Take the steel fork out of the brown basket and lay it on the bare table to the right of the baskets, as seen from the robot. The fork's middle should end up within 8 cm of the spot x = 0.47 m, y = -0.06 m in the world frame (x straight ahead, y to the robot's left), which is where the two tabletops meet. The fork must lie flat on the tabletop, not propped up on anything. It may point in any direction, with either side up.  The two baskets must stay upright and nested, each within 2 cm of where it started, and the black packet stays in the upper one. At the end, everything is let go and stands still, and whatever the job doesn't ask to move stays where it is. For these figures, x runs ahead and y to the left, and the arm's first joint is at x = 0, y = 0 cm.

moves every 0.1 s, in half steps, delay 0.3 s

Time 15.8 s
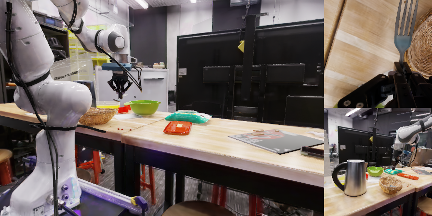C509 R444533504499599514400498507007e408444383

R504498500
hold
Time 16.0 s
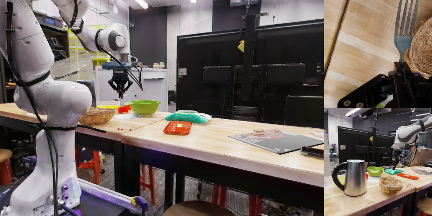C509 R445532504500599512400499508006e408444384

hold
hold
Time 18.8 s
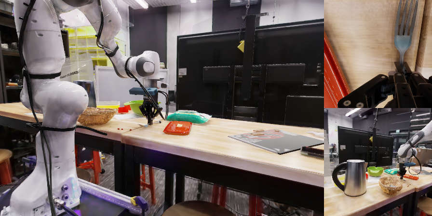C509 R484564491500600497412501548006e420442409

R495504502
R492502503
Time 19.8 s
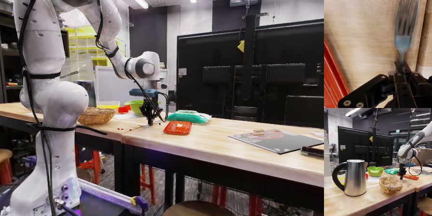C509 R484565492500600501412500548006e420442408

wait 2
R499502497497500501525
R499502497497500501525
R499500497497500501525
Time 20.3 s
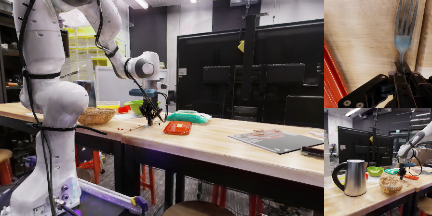C509 R484565492500600501412500548006e420442408

R504496500498500499515
R506488501498500499508
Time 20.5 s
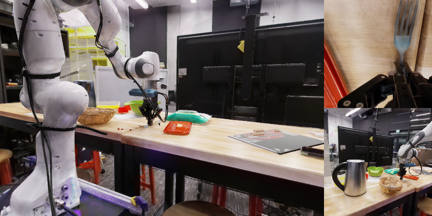C509 R484565492500600501412500548012e420442408

R506478501
R506446501498502499539
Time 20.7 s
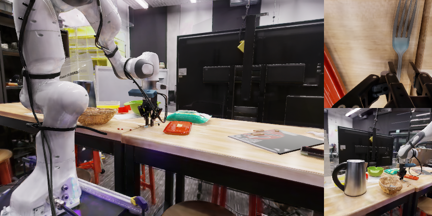C509 R483566491500600500412500548029e420442408

R508414502498502499537
R510376503501502498540
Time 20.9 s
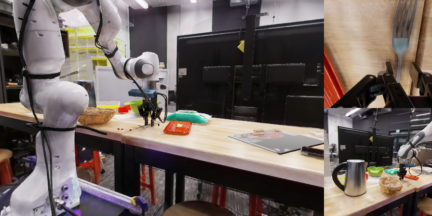C509 R483566491500600500412500548033e420442408

R510352503501502498540
R510362503500502496534
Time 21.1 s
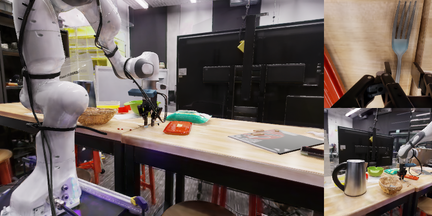C509 R483564491499600500412499548041e419442407

R509382500500502496525
R509424500497502496516
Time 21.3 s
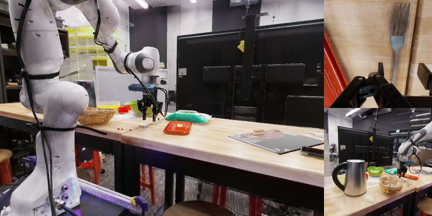C509 R483555491498600500412498548063e417442403

R509454500496502496507
R511474501496502496500
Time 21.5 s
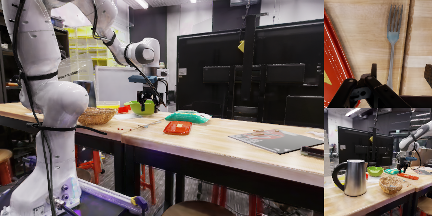C509 R483548491498600501412498548077e415442400

R513482502496502496500
R513482502496502496500
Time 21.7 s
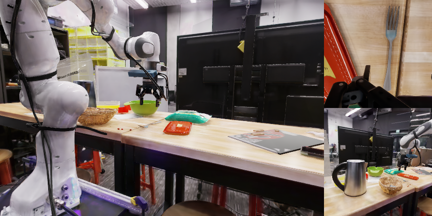C509 R483543491498600502412497548089e414442398

R513482502496502496500
R512484504496502496500
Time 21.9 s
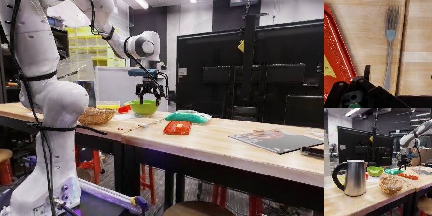C509 R483542491498600502412497548089e414442398

R507488504
R505496503
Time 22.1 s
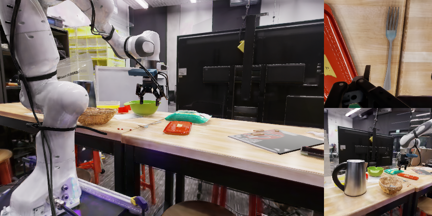C509 R483542491498600501412498547089e414442398

R504502500
R504504500
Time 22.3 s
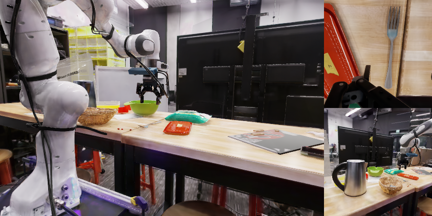C509 R483540491499600501412499548089e414442398

R504504500
R503504499
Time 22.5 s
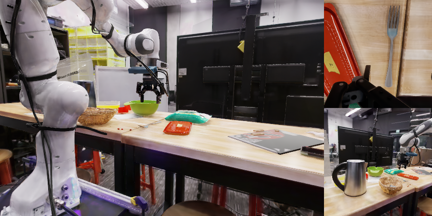C509 R484540492500600500412500548089e414442398

R502502501
hold
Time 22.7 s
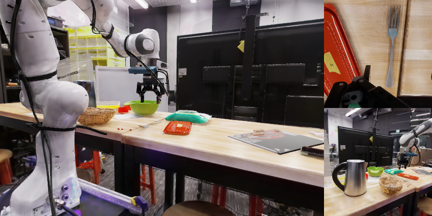C509 R484540491500600500412500548089e414442398

hold
hold
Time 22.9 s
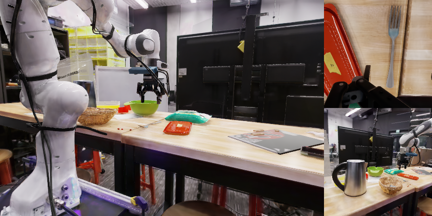C509 R484540491500600499413500548089e414442399

hold
hold
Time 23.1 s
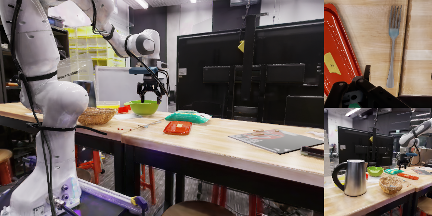C509 R484540491500600499413500548089e414442399

hold
hold
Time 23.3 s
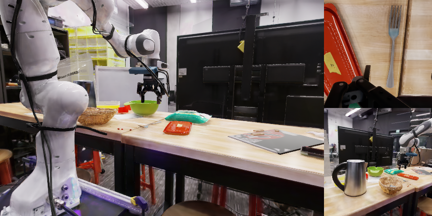C509 R484540491500600499413500548089e414442399

hold
hold
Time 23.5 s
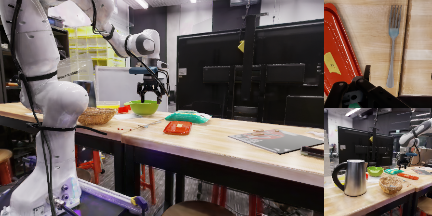C509 R484540491500600499413500548089e414442399

hold
hold
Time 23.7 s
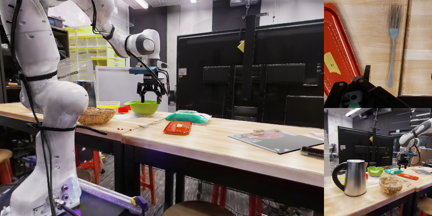C509 R484540491500600499413500548089e414442399

hold
hold
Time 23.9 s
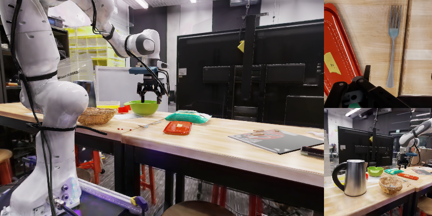C509 R484540491500600499413500548089e414442399

hold
hold
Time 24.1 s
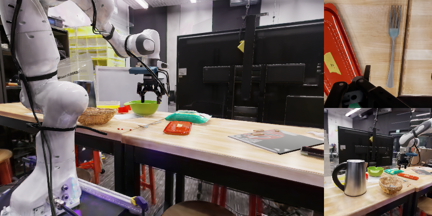C509 R484540491500600499413500548089e414442399

done
